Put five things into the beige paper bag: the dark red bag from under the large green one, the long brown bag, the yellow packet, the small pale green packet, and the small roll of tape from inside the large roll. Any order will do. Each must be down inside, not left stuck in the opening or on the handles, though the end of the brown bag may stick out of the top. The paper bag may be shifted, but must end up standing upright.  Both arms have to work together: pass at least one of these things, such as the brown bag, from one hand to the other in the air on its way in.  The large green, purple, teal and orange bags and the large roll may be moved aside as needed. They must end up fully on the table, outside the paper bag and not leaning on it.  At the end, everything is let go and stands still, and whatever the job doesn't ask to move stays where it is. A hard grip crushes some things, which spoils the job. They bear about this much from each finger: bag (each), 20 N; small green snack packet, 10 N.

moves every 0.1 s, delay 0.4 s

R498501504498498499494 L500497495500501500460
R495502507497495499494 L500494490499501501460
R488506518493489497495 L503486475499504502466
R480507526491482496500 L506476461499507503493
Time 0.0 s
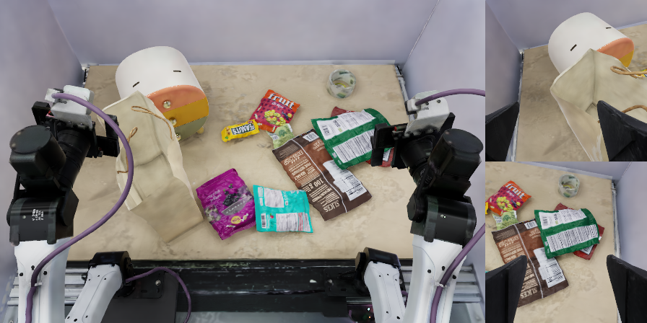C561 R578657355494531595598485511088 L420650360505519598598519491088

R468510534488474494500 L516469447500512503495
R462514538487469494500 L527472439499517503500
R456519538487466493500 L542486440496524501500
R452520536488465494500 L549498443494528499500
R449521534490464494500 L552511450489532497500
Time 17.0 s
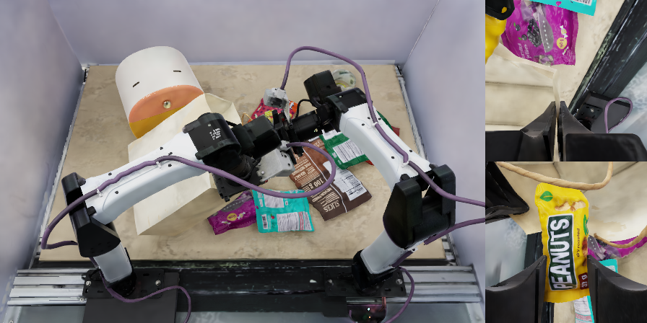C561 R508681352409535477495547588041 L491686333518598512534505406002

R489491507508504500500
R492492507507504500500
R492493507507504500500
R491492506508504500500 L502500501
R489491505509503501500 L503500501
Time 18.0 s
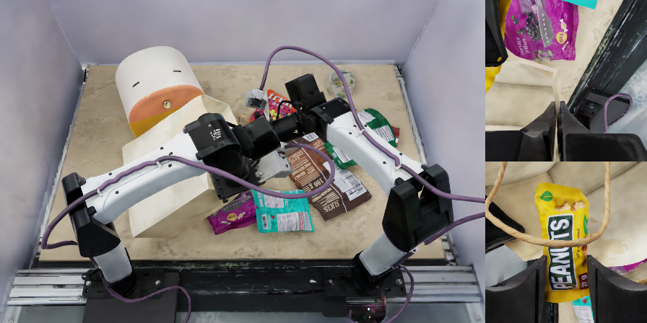C561 R498683351409536478499550587041 L490687332515598511535505406002

R496490506510502502525 L507499502501502497500
R496490506509501502525 L507499502501502497500
R498494505506501501519 L504499501
R502500506502502499500 L493501497499499503500
R503502506500502498500 L489501496498499505500
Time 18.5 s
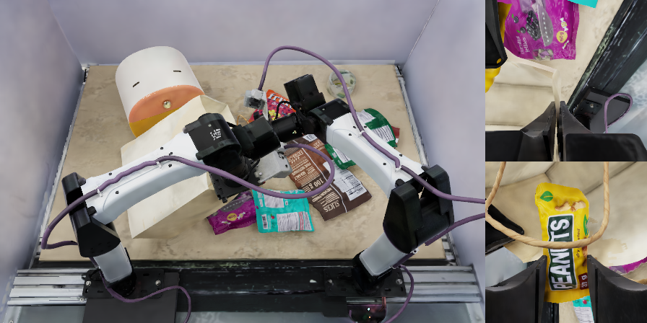C561 R497682352409536480500549587044 L490687332515598511535505406002

R503503505 L489501496498499505500
R502502504 L489501496499499505500
R501502503 L490501496499499505500
R501502502 L491501497499499504500
R501502501 L493501497499499503500
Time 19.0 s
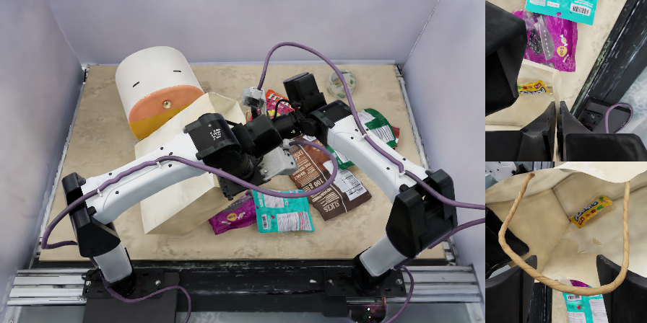C561 R495679352408535482498543590065 L494686334522597513533505406002

L496500499
hold
hold
hold
L501500502
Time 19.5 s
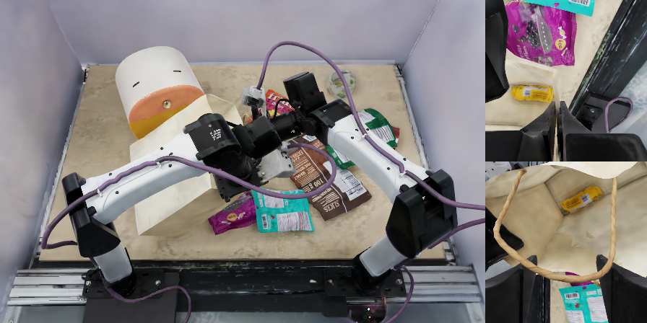C561 R495680352408537484500542591065 L492687332519598511532505405002

L501500502
hold
hold
hold
hold
hold
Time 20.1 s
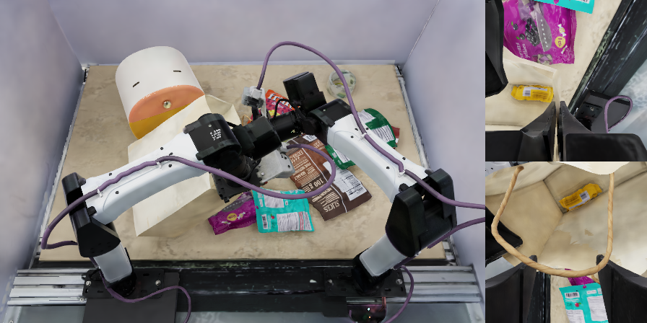C561 R495680353409537483500542591065 L491687332518598511533505406002

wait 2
R505499501
R509500502
R522500504
R532500505501500499500
R543500506
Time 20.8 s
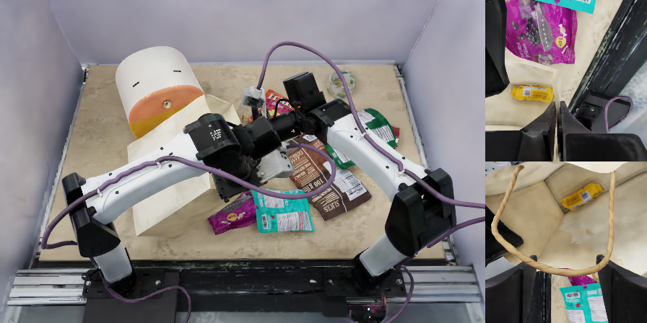C561 R495680352409537483500543590065 L491687332518598511533505406002

R550502505
R549506503500500496500 L498500499
R545508500498498495500 L498500499
R535510499495498492522 L498500499
R528512503494499489522 L498500499
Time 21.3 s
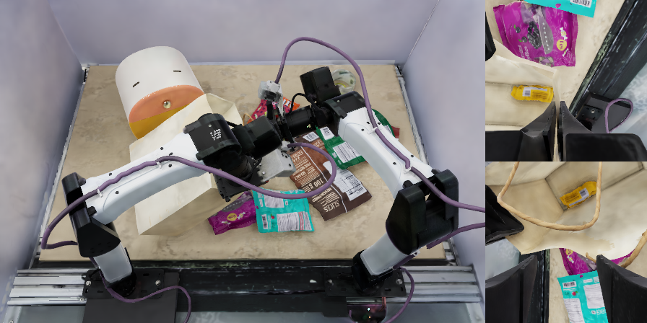C561 R503678355408534483499542591065 L492687333519597512533505406002

R522522512492503482516 L498500499
R519532520491506476500
R516540529491511470500
R515545535490515467500
R514546539491519465500
